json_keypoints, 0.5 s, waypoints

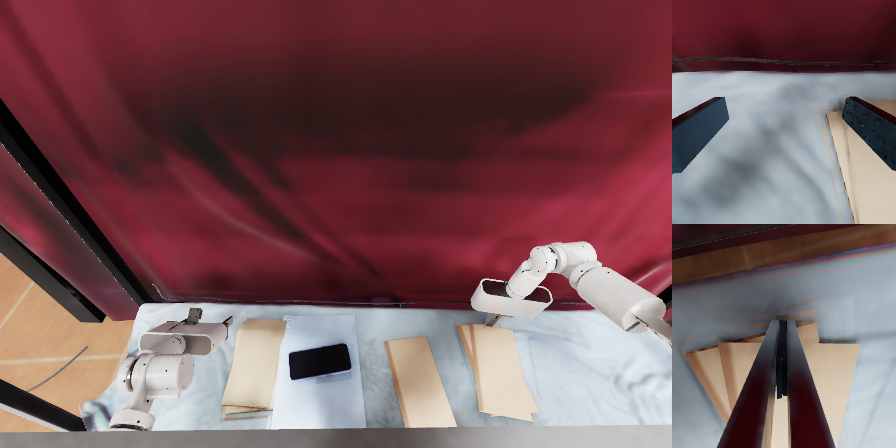R 509 -437 19, 9 -1 -100, -19 -98 -1, 0. L 495 343 72, 70 -4 -71, -5 -100 0, 94. Base. Camera 57 -2 865, 71 0 -70, -1 -100 -1
{"right": {"points": [498.5, -436.4, 138.3, 511.1, -427.4, 18.9, 507.4, -447.0, 18.7]}, "left": {"points": [410.2, 347.5, 156.9, 491.9, 286.3, 72.0, 497.6, 400.2, 71.9]}, "base": [0.0, 0.0, 0.000]}

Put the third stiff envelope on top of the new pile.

{"right": {"points": [495.8, -436.2, 137.8, 508.3, -427.3, 18.4, 504.5, -447.0, 18.2]}, "left": {"points": [410.1, 347.8, 157.0, 491.9, 286.5, 72.0, 497.6, 400.4, 71.9]}, "base": [-0.1, 0.0, -0.001]}
